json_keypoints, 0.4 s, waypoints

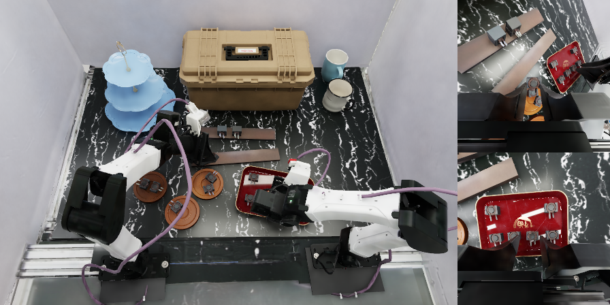R 164 -136 59, 67 -20 -72, -32 -95 -3, 47. L 310 85 90, 30 -76 -57, -66 -60 45, 31. Camera -164 50 946, 49 -3 -87, -5 -100 0
{"right": {"points": [84.1, -111.2, 144.9, 174.9, -103.8, 59.9, 153.6, -167.3, 58.0]}, "left": {"points": [274.2, 176.2, 159.0, 293.6, 69.4, 101.9, 327.0, 99.6, 79.0]}}

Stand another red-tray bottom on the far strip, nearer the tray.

{"right": {"points": [82.3, -114.0, 137.8, 174.8, -109.1, 54.5, 152.7, -172.6, 53.3]}, "left": {"points": [279.2, 173.2, 161.1, 311.3, 63.7, 118.9, 334.8, 86.7, 96.1]}}
